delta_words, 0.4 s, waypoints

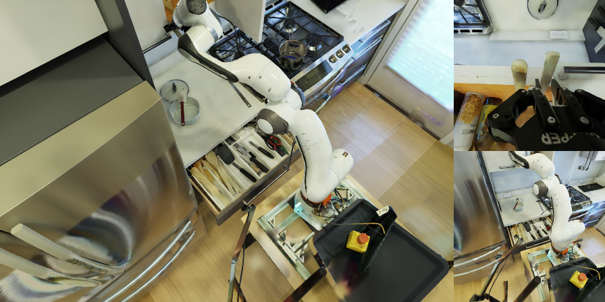R -237 864 1064, -38 72 58, -80 6 -59, 26. Camera 1431, -1 89 46, 100 1 0

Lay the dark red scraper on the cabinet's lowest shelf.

R right 26 up 26 near 29 tipaway 1 ccw 1 tipleft 2 open 1
